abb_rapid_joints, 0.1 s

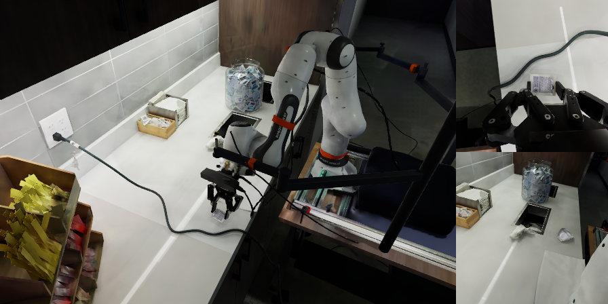R joints 37 15 25 -136 24 170 131, 274 527 42, 1 41 -91, 100 -7 -2, 54. Camera -102 1189 928, 37 -70 -62, -88 -48 2
MoveAbsJ [37.5,15.2,24.7,-135.8,23.9,169.8,131.2], vmax, fine, tool0;
g_MoveTo 54.5;

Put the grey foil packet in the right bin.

MoveAbsJ [33.3,3.7,26.5,-141.8,29.1,163.5,122.9], vmax, fine, tool0;
g_MoveTo 14.6;
